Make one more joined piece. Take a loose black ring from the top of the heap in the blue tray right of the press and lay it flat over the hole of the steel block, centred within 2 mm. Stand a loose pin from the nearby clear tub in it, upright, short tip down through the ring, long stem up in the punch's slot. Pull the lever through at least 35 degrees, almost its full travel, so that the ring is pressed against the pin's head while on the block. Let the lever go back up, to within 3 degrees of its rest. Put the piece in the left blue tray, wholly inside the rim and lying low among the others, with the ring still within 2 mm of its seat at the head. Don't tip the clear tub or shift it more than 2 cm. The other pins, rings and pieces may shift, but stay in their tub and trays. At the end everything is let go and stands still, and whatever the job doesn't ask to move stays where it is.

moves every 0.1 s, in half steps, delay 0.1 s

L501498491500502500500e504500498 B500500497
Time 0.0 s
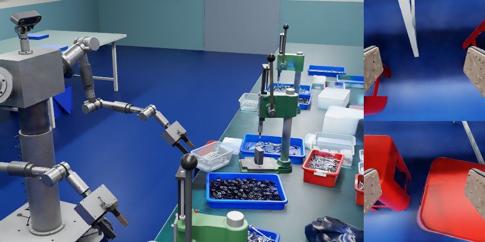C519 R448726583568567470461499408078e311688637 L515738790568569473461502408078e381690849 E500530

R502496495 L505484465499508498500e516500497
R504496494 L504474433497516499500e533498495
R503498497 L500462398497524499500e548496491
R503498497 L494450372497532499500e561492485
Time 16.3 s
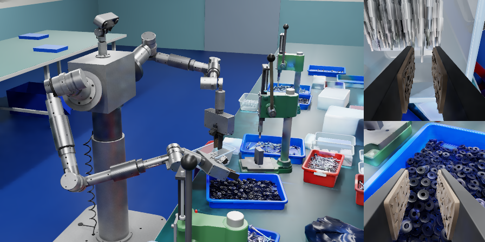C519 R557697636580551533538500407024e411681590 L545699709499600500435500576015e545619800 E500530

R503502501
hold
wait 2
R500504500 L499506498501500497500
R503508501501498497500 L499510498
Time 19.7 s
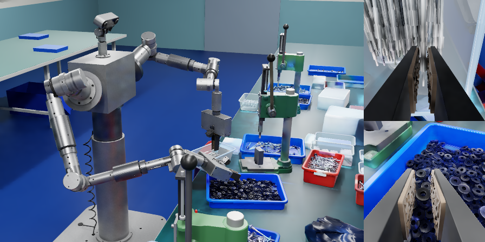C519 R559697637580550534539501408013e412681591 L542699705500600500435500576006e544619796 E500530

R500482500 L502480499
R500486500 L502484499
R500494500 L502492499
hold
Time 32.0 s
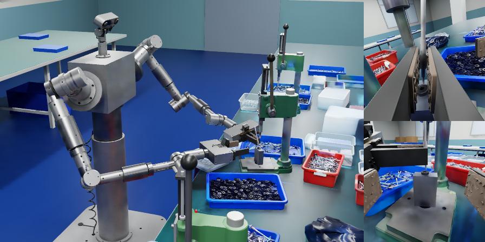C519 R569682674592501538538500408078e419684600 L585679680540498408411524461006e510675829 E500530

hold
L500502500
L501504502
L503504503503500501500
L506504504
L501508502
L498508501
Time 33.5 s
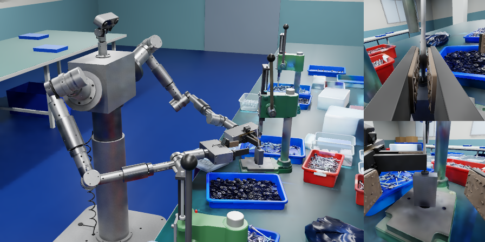C519 R569682674592501538538500408078e419684600 L587681680541500409410515460006e510675829 E500530

L503502501496500514500
L503506503498500513500
L503506501500500513500e487510494
L502502499500500513500
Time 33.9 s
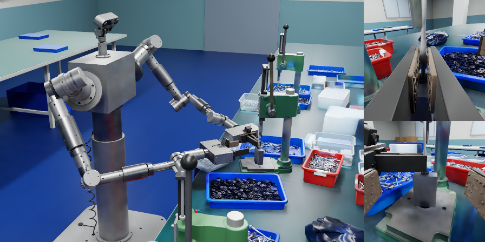C519 R569682674592501538538500408078e419684600 L587682680540502409409505460006e510675829 E500530

hold
hold
hold
hold
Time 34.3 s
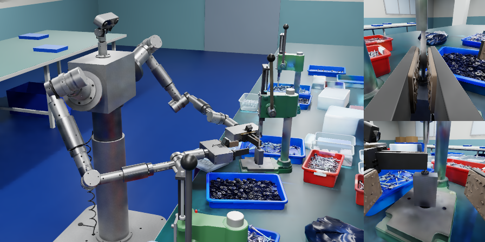C519 R569682674592501538538500408078e419684600 L587681680540503409409502460006e509675828 E500530

L502502499
L504504501
L505502503
L503502501
hold
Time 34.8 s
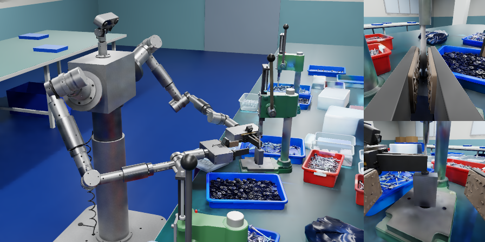C519 R569682674592501538538500408078e419684600 L588682681540504409409502460006e510675829 E500530

hold
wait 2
R513462487503500497500e511494490
R538356454507500489500e539474466
R550234421508500480500e571448439
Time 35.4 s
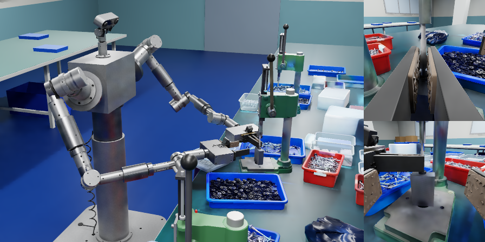C519 R571677671592500538538501408078e421682598 L588683681540504409409501460006e510675829 E500530

R529144408510500474500e588424423
R506278448505502482500e554450453
R479288456503502482500e547448457
R455254452505500482500e553432449
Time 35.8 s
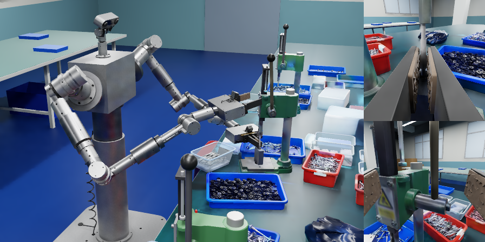C519 R576621657591484537538502407078e435671586 L588683681540504409409502460006e510675829 E500530

R454296462504502480500e542444461
R479420486499502492500e516476484
R497486497
hold
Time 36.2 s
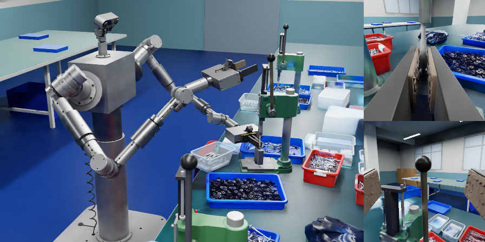C519 R569588652589474536538500407078e442662580 L588683681540504409409502460006e510675829 E500530

hold
hold
R514496504e512494505
R549488514e541482516
R582478526e569470532
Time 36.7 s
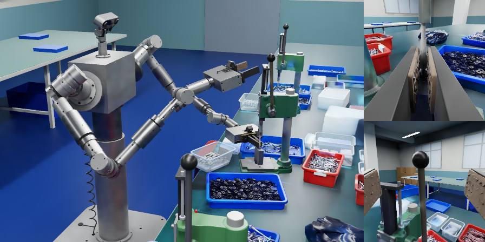C519 R572589651590475536537500407078e444661581 L588683681540504409408502460006e510675829 E500530

R593468539e583460540
R586466544e576456540
R552474531e549470526
R520488515e518488511
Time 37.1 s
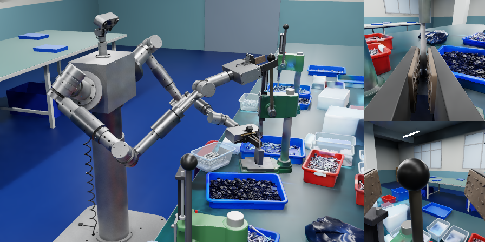C519 R590584658590475536537501407078e458654587 L588683681540504409409502460006e510675829 E500530

R503496503
hold
hold
hold
R500502500500500500460
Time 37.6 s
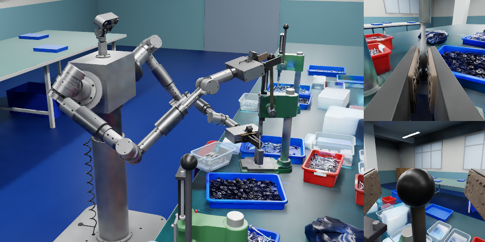C519 R592582660590475536538500407078e461652589 L588683681540504409409502460006e510675829 E500530

R500502500500500500460
R500500500500500500465
R500500500500500500481
R500500500500500500492
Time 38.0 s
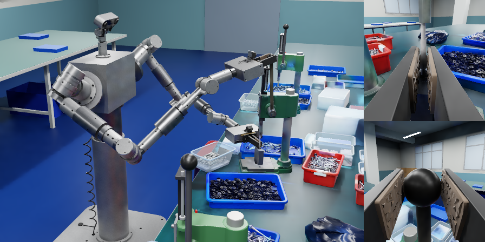C519 R591582661589475537538500408031e461652589 L588683681540504409409502460006e510675829 E500530

R500500500500500500494
R500500500500500500494
R500500500500500500494
R500500500500500500504
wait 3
R491502499e495498491
R465504501496496506500e485492467
R434510504491494511500e471482442
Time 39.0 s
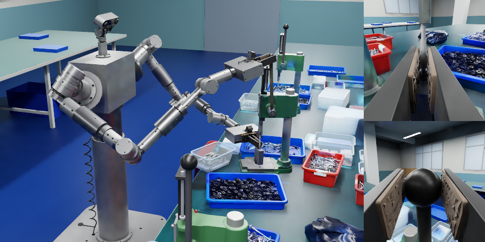C519 R590583661589475538539499408031e459652587 L588683681540504409408502460006e510675829 E500530

R410524508488494514500e457474426
R397546508487494517490e448470418
R390566510483494520490e442466418
R401574505484498522490e446464429
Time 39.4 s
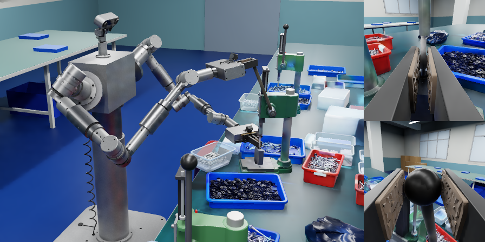C519 R570589662590489543543493410031e451647572 L588683681540504409408502460006e510675829 E500530

R418568501487500519490e455468445
R451548497494500513490e471480467 L500500500500500500508
R479524500498500507490e487492487
R496508499
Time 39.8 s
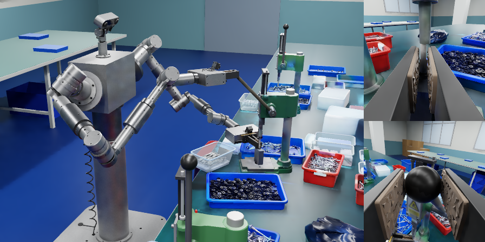C519 R556600663590501544544489411032e443641562 L588683681540504409408501460007e510675829 E500530

R498504501
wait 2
R500504500
R500504500
R499504503
R499504503
hold
R517488501506500498490e509506510
R560452497513500489490e533522538
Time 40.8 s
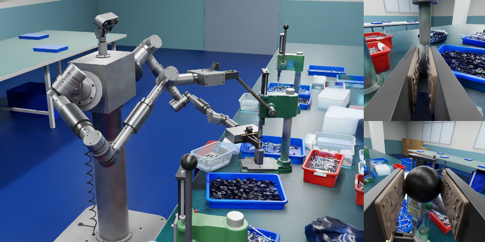C519 R556600663590502544544490411032e444642563 L588683681540504409408501460007e510675829 E500530

R605418493520502479490e558538569
R632414486521504474490e571544595
R628434487517506475490e567540602
R613464491515508482490e556532593
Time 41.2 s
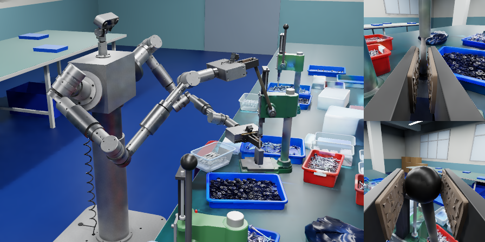C519 R578586661589483542542497409031e453648576 L588682681540503409409501460007e510675829 E500530

R568486501509506489490e533518563
R526498502503502495504e512508525
R505500503
R500498500498500501490
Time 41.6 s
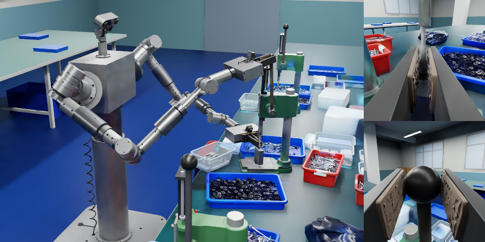C519 R590583661589475538539500408031e460652588 L588682681540503409409501460007e510675829 E500530

R500498500500502500504
hold
Re499498496
Re500496494
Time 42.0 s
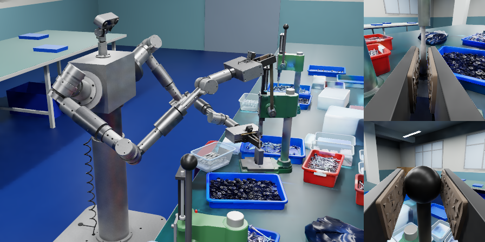C519 R590583661590475537538500408031e460653589 L588682681540503409408501460007e510675829 E500530

hold
hold
hold
R500500500500500500529 L499496498
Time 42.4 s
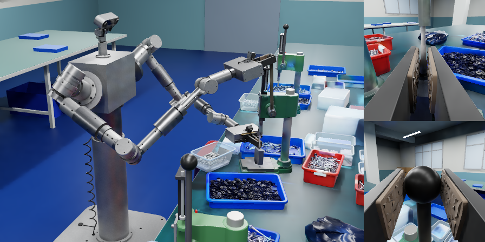C519 R590583661590475537538500408031e460652588 L588682681540503409408501460007e510675829 E500530

R500500500500500500529 L497492499
R500502500500500500514 L498488501498500501500
L499484498
L499486498499500496500
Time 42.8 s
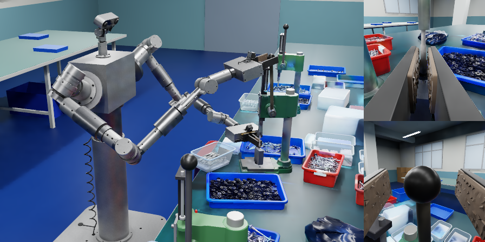C519 R590583660590475537538500408060e460652588 L588681681540504409408501460007e509675828 E500530

L496490499500500494500
R497498499 L491496497502500493500
R496496499 L488500495503500491500
R493492498e499508509 L482500497
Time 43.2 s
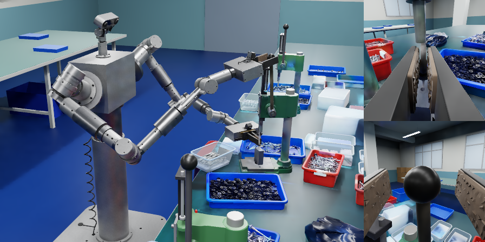C519 R590583660590475537538500408060e460652588 L587679680541502409409505460007e508677828 E500530

R490488495e499510509 L480500502
R484484497 L480500511504500505500
R485482492 L485502518509502510500
R485482492 L485502519509502510500
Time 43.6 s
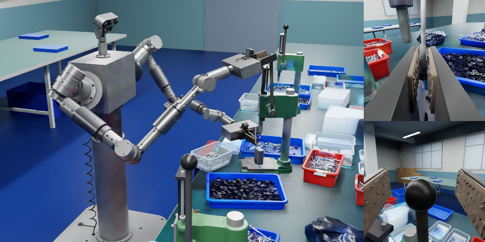C519 R588579659590475537538500407060e460653589 L583679681540505408408506460007e502680827 E500530

R484482495 L487498523507502510500
R483482493 L487500525510502511500
R483482493 L489502525509502510500
R483482493e500506506 L495504523511502509500
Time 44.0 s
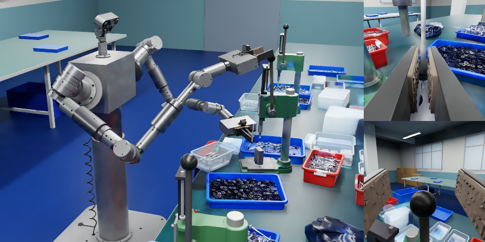C519 R584575658590475537538500407060e460652588 L580678686538514409408502462007e499682829 E500530

R483480493e501506508 L499504521518502509500
R486482494 L505508522521502508500
R487482498 L507510523523502505500
R492488496 L507514521523502507500
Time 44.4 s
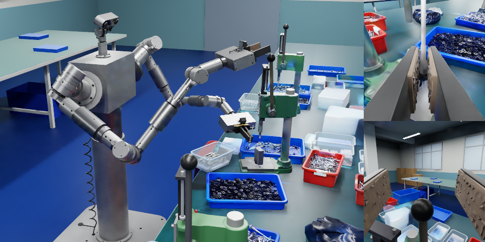C519 R581572657590475537538500407060e460653588 L579681691535529411407500464007e501681830 E500530

R495494497 L507512521523502507500
R497498499 L509512520523502505500
L511514522523502505500
Re502508512 L506508513514502504500
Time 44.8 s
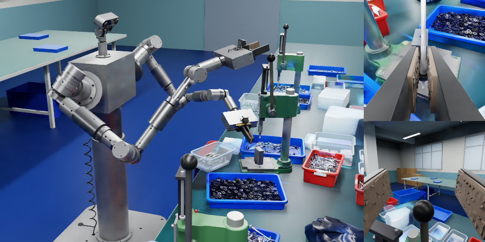C519 R580571656590475537538500407060e460653588 L581684696532546417406502465007e508677831 E500530

Re501510515 L506506513514502504500
L507512521519502506500
L509512522523502507500
L509512520523502507500
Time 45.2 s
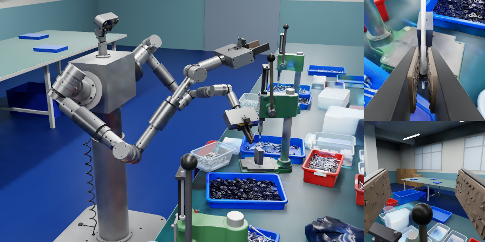C519 R580569656590474536538500407060e460653589 L582686700528558423406502467007e514672830 E500530

L511510522523504505500
L510510524523504505500
L509510522523502507500
Re500508513 L509510522523502507500
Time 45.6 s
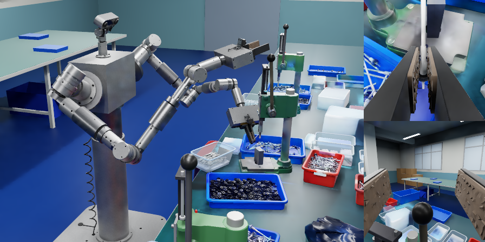C519 R580570656590475536538500407060e460653589 L584689705523572434405503469007e522665828 E500530

Re500510515 L509510522523502505500
L509510522523502505500
L509510520523502507500
L509510520523502507500
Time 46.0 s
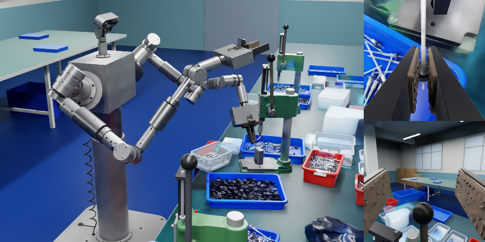C519 R580570656590475537538500407060e460654591 L586692710518583448404503471007e529658824 E500530

L509510520523504507500
L509510522523504507500
L509508520523502507500
L506510519523502505500
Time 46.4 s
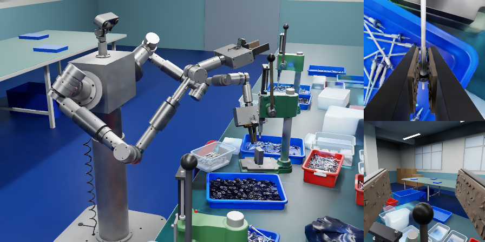C519 R580570656590475537538500407060e460654591 L588695715512592463404502474007e534651818 E500530

Re502508512 L506510519523504505500
Re500508513 L509510520523504507500
L509510520523502507500
L507510521523502507500
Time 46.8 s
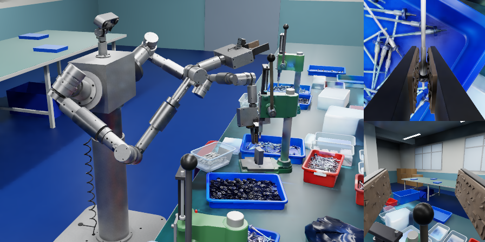C519 R580570656589475537538500407060e460655592 L590698720507598480403502476007e538644810 E500530

L506510519523502507500
L509510522523502507500
L508510518519504507500
L508514518516502505500
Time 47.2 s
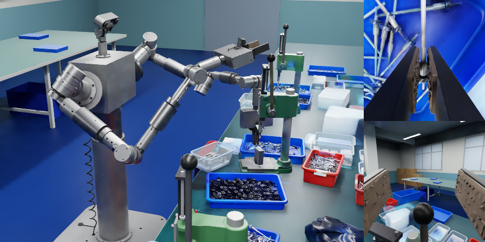C519 R580570656590475537538500407060e460655593 L591701725501600497403501478007e539638801 E500530

L505518515511500503500
Re502508512 L506520511
Re500508513 L502516508
L502518508
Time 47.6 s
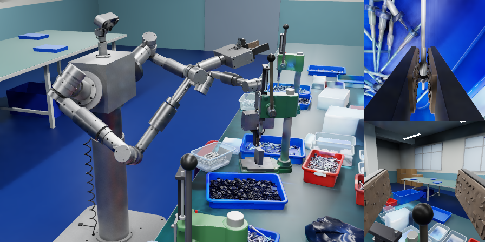C519 R580570656590475537538500407060e460656594 L592704728499600504402500478007e539636797 E500530

L503522510
L502522508
L501520504
L501514502
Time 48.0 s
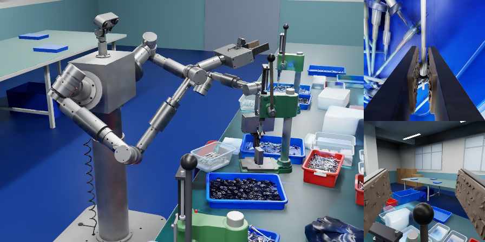C519 R580570656589474537538500407060e460656594 L593708729499600504402500478007e539638798 E500530

L500510500
L500506500
hold
L500500500500500500514
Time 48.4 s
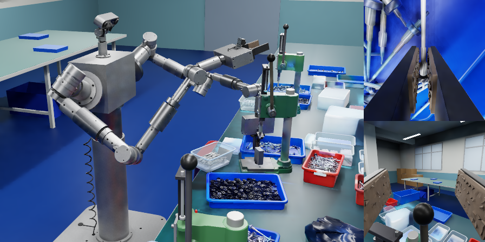C519 R580570656589475537538500407060e460656594 L593710730499600504402500478007e538639798 E500530

L500500500500500500511
hold
hold
hold
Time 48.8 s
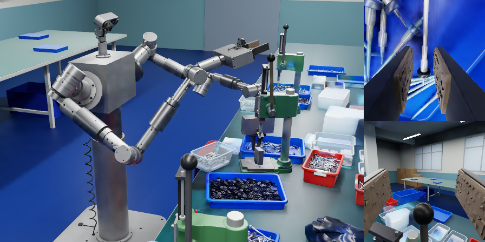C519 R580570656589475537538500407060e460656594 L593710730499600504402500478018e538638798 E500530

hold
L500490500
L502482499
Re502506512 L502488499
Re502506512 L500488500
L500484500
L502482499
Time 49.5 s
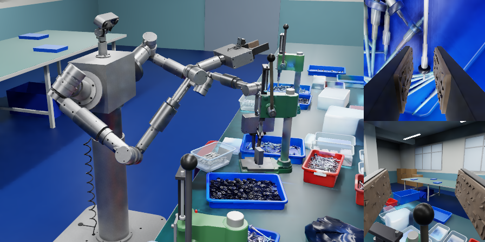C519 R580569656589474537538500407060e460657596 L593707730499600505402500479018e539638798 E500530

L500490500
L500490500500500500517
L500488500500500500517
L500488500500500500505
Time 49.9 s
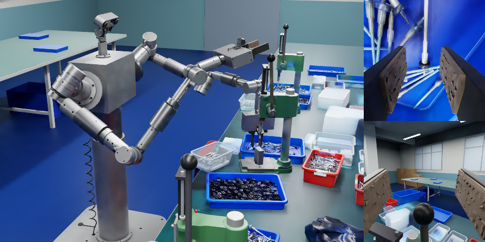C519 R580569656589474537538500407060e460657596 L593705730499600505402500479033e539637798 E500530

L500490500
L500490500
L500490500
Re502506512 L500492500
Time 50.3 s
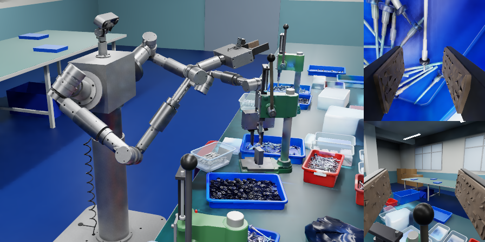C519 R580569656589474537538500407060e460657596 L593702730499600505402500479035e540636798 E500530

Re500506513 L500492500
L500492500
L502492499
L500492500
